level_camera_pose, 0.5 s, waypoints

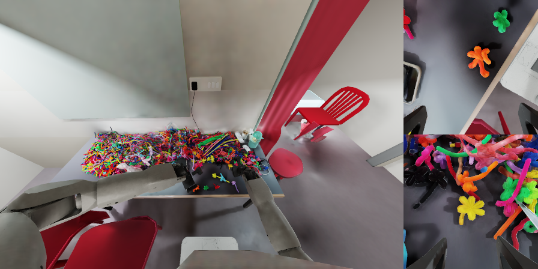R 252 828 416, -18 77 61, 96 0 27, 49. L -82 768 285, 17 98 11, 49 1 -87, 89. Base. Camera 899, 0 73 69, 100 1 0
R563707354482577561596500527049 L480692321517598511549501413089 B500500500

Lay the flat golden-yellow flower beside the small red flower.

R563708355482577561596500527050 L480692321517598510549500413090
